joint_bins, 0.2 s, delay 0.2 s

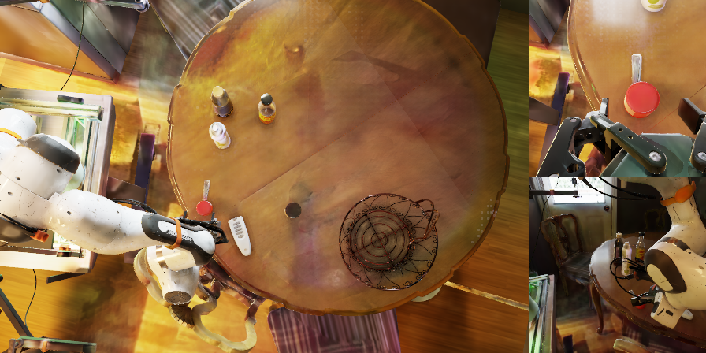R joints -16 29 -11 -124 48 120 24, 462 -89 68, -2 66 -75, 100 3 0, 85. Camera 676 -109 1444, -1 12 -99, 100 9 0

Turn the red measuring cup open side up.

128 128 128 128 128 128 128 249
